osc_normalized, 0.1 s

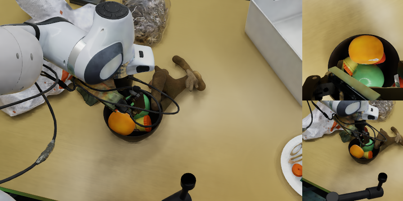R 402 -177 141, -2 -1 -100, 39 92 -2, 83. Camera -236 -450 1124, 56 17 -81, 28 -96 0

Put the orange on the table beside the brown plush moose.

[0.000, 0.001, -0.020, 0.000, 0.004, -0.006, -0.99]
